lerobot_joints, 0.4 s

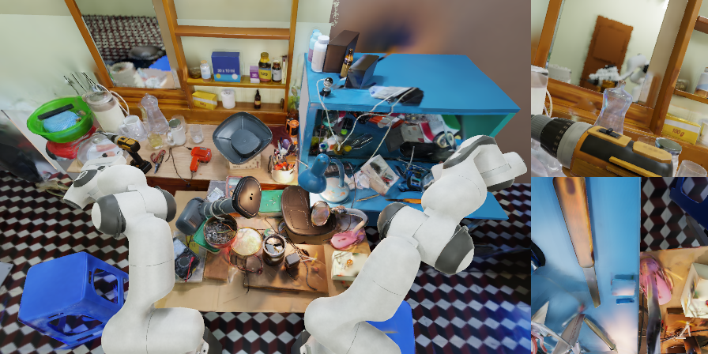R joints -31 40 -27 -69 44 75 82, 506 -672 322, 10 62 -78, -99 10 -5, 36. L joints 4 50 45 -92 -140 109 152, 696 676 286, 99 -12 -6, -9 -95 30, 78. Camera -112 -23 1149, 63 0 -78, 2 -100 2
{"right_j1.pos": -30.8, "right_j2.pos": 39.5, "right_j3.pos": -27.5, "right_j4.pos": -68.8, "right_j5.pos": 43.6, "right_j6.pos": 75.0, "right_j7.pos": 82.5, "right_grip.pos": 46, "left_j1.pos": 4.2, "left_j2.pos": 49.8, "left_j3.pos": 45.3, "left_j4.pos": -91.5, "left_j5.pos": -139.5, "left_j6.pos": 108.9, "left_j7.pos": 151.9, "left_grip.pos": 100}

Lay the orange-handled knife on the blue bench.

{"right_j1.pos": -30.9, "right_j2.pos": 39.8, "right_j3.pos": -27.1, "right_j4.pos": -69.1, "right_j5.pos": 43.6, "right_j6.pos": 75.2, "right_j7.pos": 82.2, "right_grip.pos": 49, "left_j1.pos": 4.2, "left_j2.pos": 49.8, "left_j3.pos": 45.3, "left_j4.pos": -91.5, "left_j5.pos": -139.5, "left_j6.pos": 108.9, "left_j7.pos": 151.9, "left_grip.pos": 100}
